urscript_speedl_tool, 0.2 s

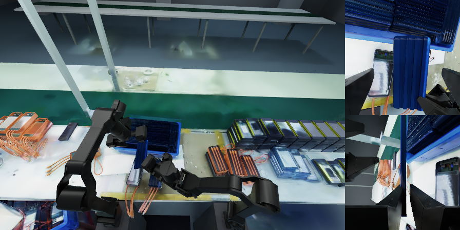R -106 660 302, -77 29 57, 36 93 1, 6. L -163 612 376, 32 94 13, 94 -33 5, 85. Camera 815, 3 73 68, 100 -3 0

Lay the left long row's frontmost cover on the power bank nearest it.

speedl(in_tool([-0.003, 0.000, 0.001, 0.00, 0.00, 0.00]), a=5) # right
rq_move(255) # right
speedl(in_tool([0.005, 0.007, 0.024, 0.00, 0.00, 0.00]), a=5) # left
rq_move(1) # left
